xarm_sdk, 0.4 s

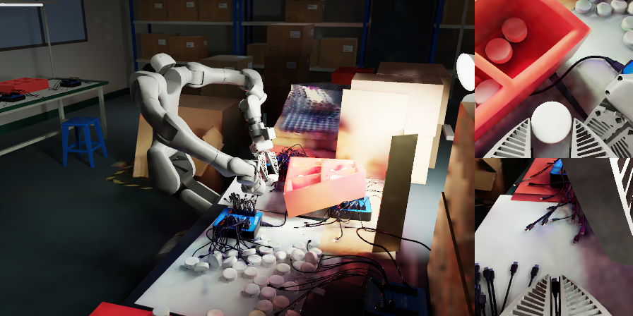R 453 -10 42, -9 78 -62, 99 13 1, 8. L 510 -1 135, 40 -28 -87, -58 -82 0, 47. Camera 952 -1672 845, -32 88 -34, 94 34 0
right.set_servo_cartesian([452.5, -9.7, 42.1, 179.5, -51.4, 97.7])
right.set_gripper_position(60)
left.set_servo_cartesian([510.2, -1.4, 135.1, 180.0, -29.3, -35.2])
left.set_gripper_position(331)

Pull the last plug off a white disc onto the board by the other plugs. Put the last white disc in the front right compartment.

right.set_servo_cartesian([418.6, -7.5, 41.0, 179.1, -49.2, 106.6])
right.set_gripper_position(0)
left.set_servo_cartesian([556.0, -29.1, 162.7, 178.7, -31.2, -23.5])
left.set_gripper_position(17)
